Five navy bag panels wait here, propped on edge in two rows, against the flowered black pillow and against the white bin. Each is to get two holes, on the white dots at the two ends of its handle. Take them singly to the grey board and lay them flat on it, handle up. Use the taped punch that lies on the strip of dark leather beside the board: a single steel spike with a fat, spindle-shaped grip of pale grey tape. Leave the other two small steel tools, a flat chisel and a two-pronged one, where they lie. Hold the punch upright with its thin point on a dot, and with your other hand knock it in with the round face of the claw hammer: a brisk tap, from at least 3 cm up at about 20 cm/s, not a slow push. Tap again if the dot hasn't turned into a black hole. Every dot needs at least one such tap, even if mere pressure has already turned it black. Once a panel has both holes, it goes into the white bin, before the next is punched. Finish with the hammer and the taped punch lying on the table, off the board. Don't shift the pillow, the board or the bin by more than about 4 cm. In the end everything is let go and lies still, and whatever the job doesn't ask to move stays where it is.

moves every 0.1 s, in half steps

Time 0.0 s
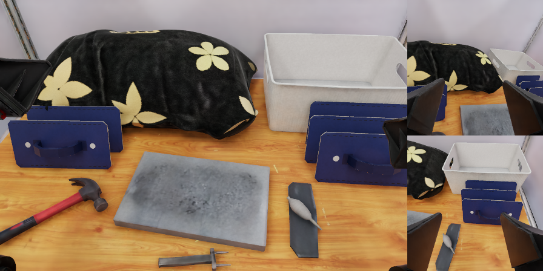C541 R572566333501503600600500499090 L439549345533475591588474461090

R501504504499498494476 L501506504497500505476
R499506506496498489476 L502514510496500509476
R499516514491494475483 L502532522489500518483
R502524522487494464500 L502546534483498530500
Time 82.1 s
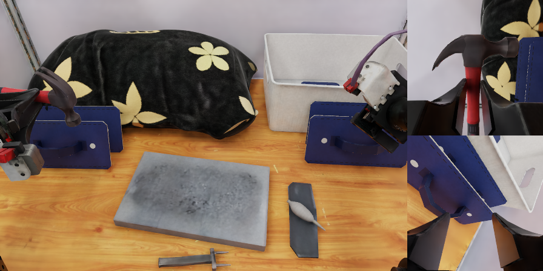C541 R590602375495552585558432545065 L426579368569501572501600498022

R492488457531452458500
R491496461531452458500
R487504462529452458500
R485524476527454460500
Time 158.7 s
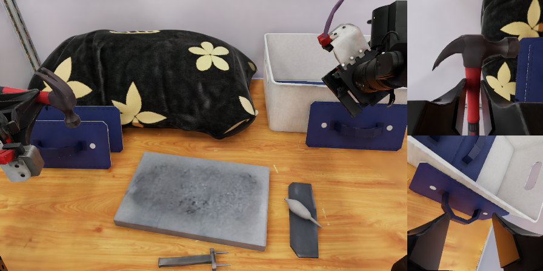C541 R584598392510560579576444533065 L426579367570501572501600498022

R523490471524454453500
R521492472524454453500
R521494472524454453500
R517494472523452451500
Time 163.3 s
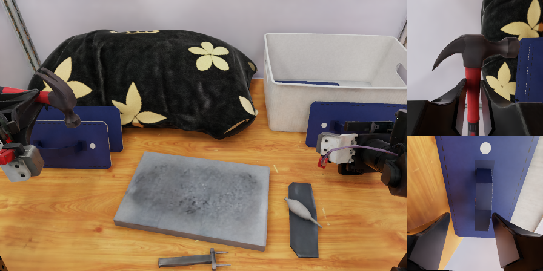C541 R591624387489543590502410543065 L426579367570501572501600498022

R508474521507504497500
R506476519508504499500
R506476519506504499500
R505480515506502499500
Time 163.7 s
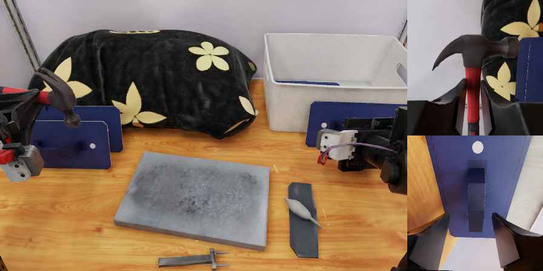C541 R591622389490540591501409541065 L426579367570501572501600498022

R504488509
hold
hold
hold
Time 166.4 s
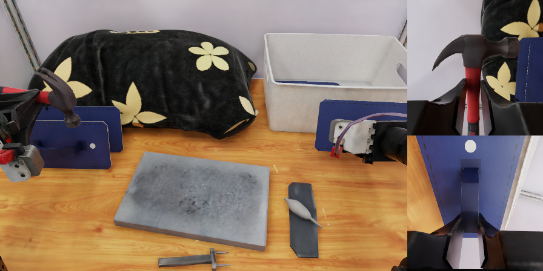C541 R591609376492549587504413549020 L426579367570501572501600498022

R498494500
R498494500
R500496502
hold
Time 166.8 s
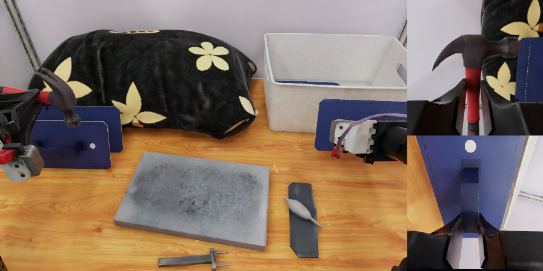C541 R591609376491548587504413549020 L426579367570501572501600498022

hold
hold
R491498498496500501490
R482496493494500501490
R460494483484502503490
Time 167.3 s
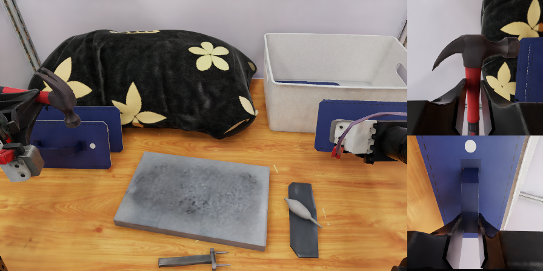C541 R590608375490549586503413550020 L426579367570501572501600498022

R444492472478504502490
R430496462468506504490
R432506454462512505490
R437518447454516506490
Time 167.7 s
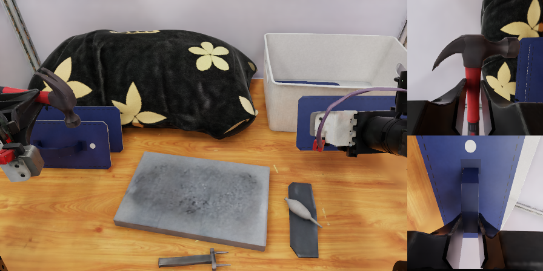C541 R576603373486556581501418557020 L426579367570501572501600498022

R440524440452520505490
R444524437452522505490
R446520437452522503490
R447518437454522503490
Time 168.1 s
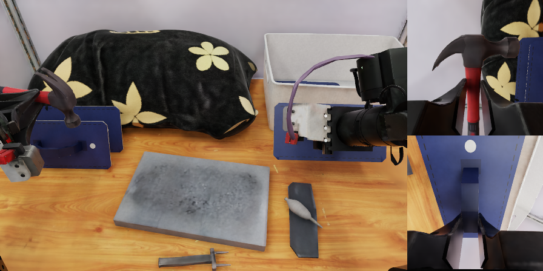C541 R563602367484569570504429571020 L426579367570501572501600498022

R448520439451522501490
R446522439451522499490
R446522439453522497490
R445522445455522496490
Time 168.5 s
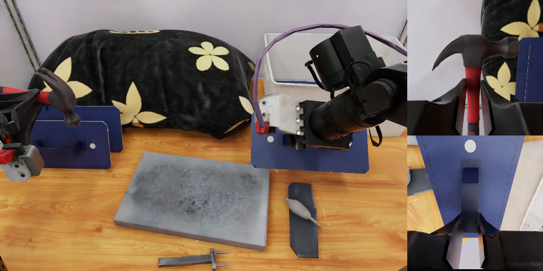C541 R550601361483581556507444583020 L426579367570501572501600498022

R446524449458520496490
R444528462460520495490
R442532470464518494490
R437534479466516494490
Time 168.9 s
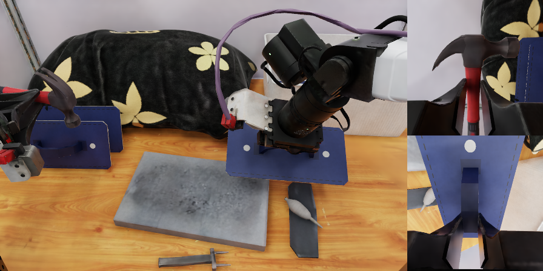C541 R537602357484589542510459591020 L426579367570501572501600498022

R434534484468516494490
R432532484470514493490
R430532485471512495490
R430532483469510496490
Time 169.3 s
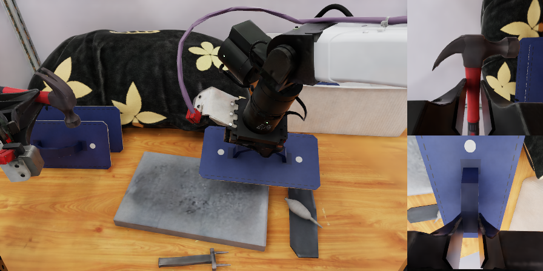C541 R524605358484593532513470594020 L426579367570501572501600498022

R427534481469510496490
R427534481468510494490
R427534477466508494490
R428534475466508492490
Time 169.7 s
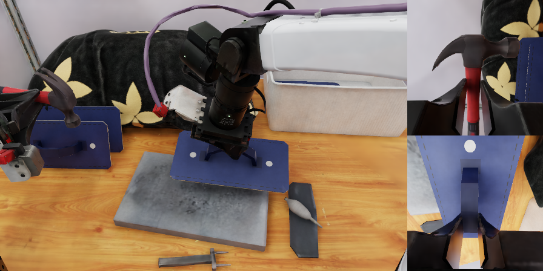C541 R510608360483596522515481597020 L426579367570501572501600498022

R430534474466508492490
R434538474466508492490
R444540470468506492490
R469534467472506489490
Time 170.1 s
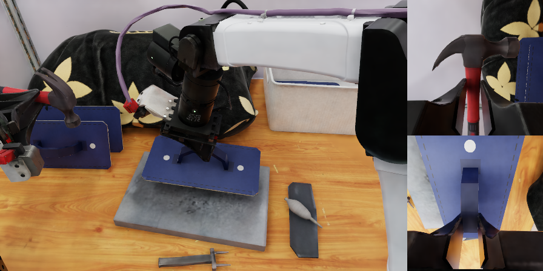C541 R497611361481597512517492598020 L426579367570501572501600498022

R486542468477504488490
R496544470479504488490
R499544474484504489490
R502546477486504488490
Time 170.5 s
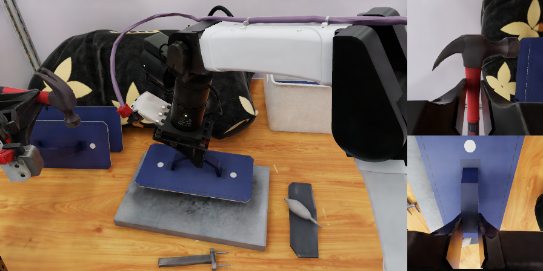C541 R494614360481598506518497598020 L426579367570501572501600498022

R506544479490502490490
R507542480492502489490
R507544482492502491490
R510550480492502489490
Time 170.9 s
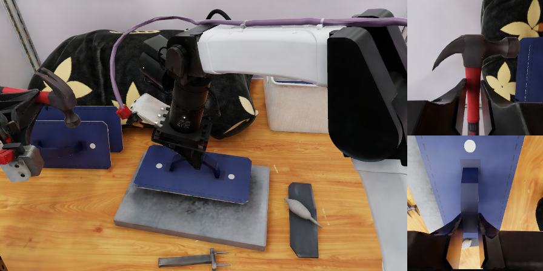C541 R493616360481598506518497598020 L426579367570501572501600498022

R512556477490502488490
R514556479490502488490
R512550479492502487490
R514544479492502487490
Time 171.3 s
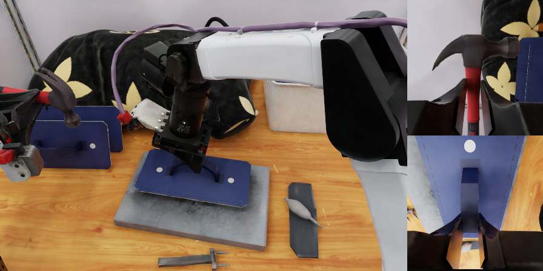C541 R493618360481598506518498598020 L426579367570501572501600498022

R514538479492502487490
R514536479492502487490
R516536477492502487490
R516536477492502487490
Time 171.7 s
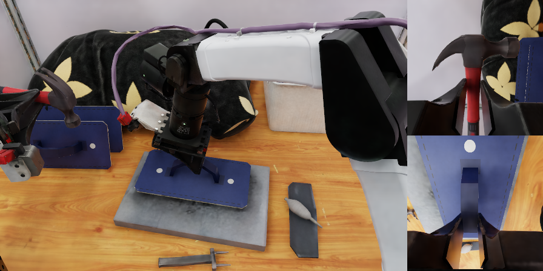C541 R493620360481598505519498598020 L426579367570501572501600498022

R514534479492500489490
R510522486494500491490
R507508495
R506498499
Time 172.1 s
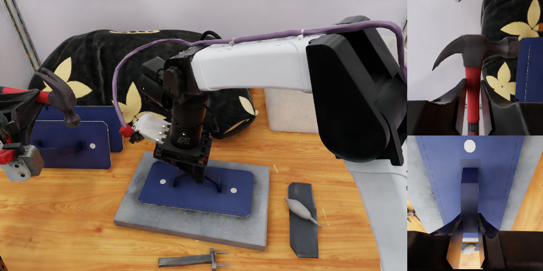C541 R494624358485599502519501598020 L426579367570501572501600498022

R506494501
R504494499
R504494499
R504494499
R504494499
R504494499
R502494500
R500494502
R500496502
R500496502
R498496502
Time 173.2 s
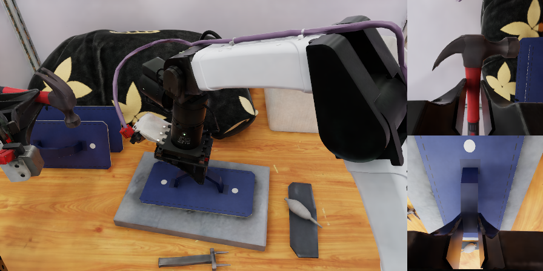C541 R495624357486599502519501598020 L426579367570501572501600498022

R496496503
R496496503
R496496503
R496498503
R496498503
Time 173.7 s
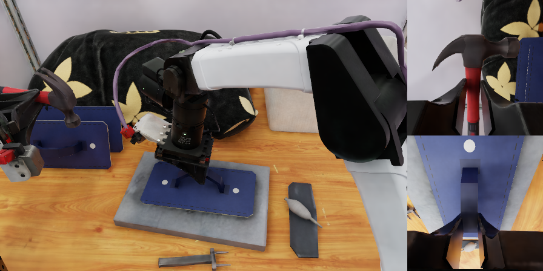C541 R495624357487599501519501598020 L426579367570501572501600498022

R496498503501500504540
R496498503501500504540
R496498503500500502540
R496498503502500502510
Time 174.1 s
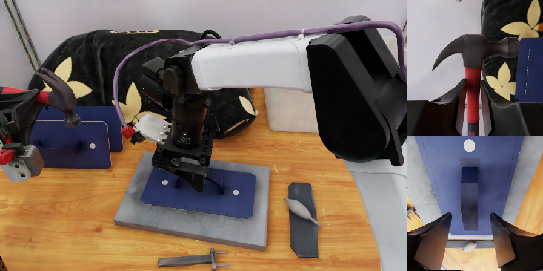C541 R495624357487599501519501598061 L426579367570501572501600498022

R496498503502500502506
R498498502
R496498503
R496498503
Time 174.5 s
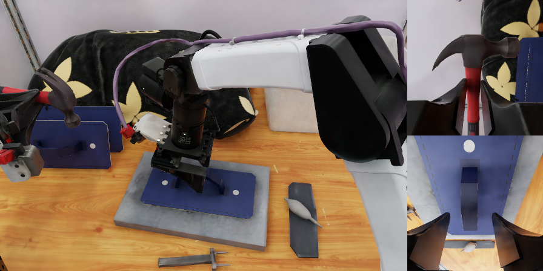C541 R495624357487599502519501598065 L426579367570501572501600498022

hold
R498482502
R500466500
R509442496500504500500
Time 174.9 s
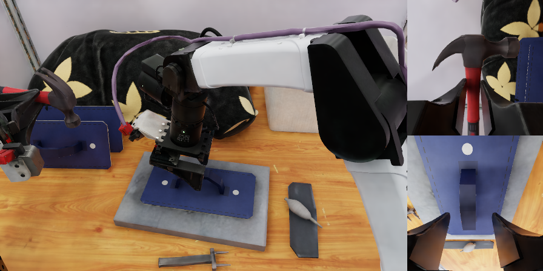C541 R494622358485599503519500598065 L426579367570501572501600498022

R526426489497508496500
R557442477492518491500
R580460469490528488500
R601486465487536482500
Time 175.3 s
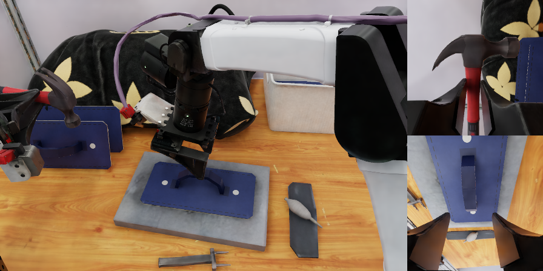C541 R498613357485599504525500597065 L426579367570501572501600498022

R615508462484542479500
R617520460483542477500
R612522459484542479500
R608518459486542480500
